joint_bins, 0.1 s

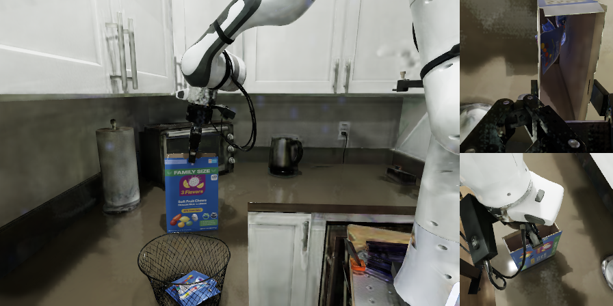R joints -19 17 0 -115 11 139 -54, 614 -181 244, 16 6 -99, -48 88 -2, 57. Camera 204 519 447, 36 -90 -23, -93 -37 0

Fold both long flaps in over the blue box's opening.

128 128 128 128 128 127 128 106
